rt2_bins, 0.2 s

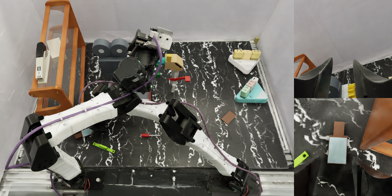R 214 282 30, -38 78 -50, 90 44 0, 55. L 359 31 433, 96 -9 25, 2 -92 -40, 34. Camera -172 -4 921, 52 4 -85, 2 -100 -4

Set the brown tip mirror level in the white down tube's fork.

0 128 130 126 128 128 128 93 128 128 128 128 128 128 159
